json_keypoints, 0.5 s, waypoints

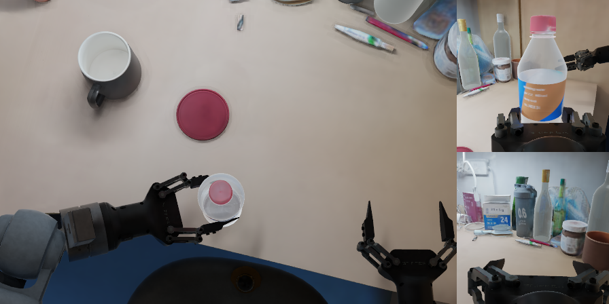R 301 -205 129, 95 15 -27, 16 -99 1, 103. L 259 56 122, 39 -88 -26, -91 -40 0, 59. Camera 163 39 1080, 17 3 -98, 17 -99 0
{"right": {"points": [187.0, -222.9, 161.9, 291.1, -143.8, 128.6, 311.0, -265.4, 129.9]}, "left": {"points": [212.0, 162.4, 153.4, 222.5, 40.4, 122.1, 295.1, 72.4, 122.1]}}

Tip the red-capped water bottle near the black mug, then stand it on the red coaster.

{"left": {"points": [220.8, 172.2, 193.4, 237.9, 53.1, 162.1, 297.2, 79.3, 162.0]}}
